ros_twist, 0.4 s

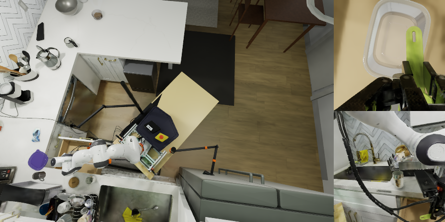R 461 -348 -22, -17 14 -98, 66 75 -1, 19. Camera -145 292 1781, -21 -19 -96, -68 74 0

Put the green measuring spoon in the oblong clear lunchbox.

twist: {linear: {x: -0.040, y: 0.005, z: -0.106}, angular: {x: 0.07, y: 0.14, z: 0.03}}
gripper: {position: 0.000}
